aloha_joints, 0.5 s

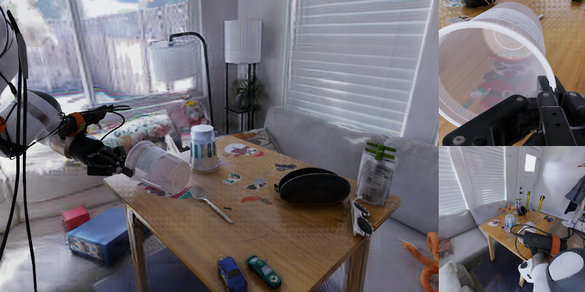R joints 19 16 37 -122 -61 77 -29, 430 190 55, 37 -87 -31, -93 -37 -6, 5. Camera 133 -449 392, 65 66 -38, 71 -71 -3
[0.324, 0.275, 0.642, -2.123, -1.067, 1.341, -0.514, 0.06]

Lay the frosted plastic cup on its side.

[0.326, 0.303, 0.644, -2.098, -1.068, 1.316, -0.509, 0.00]
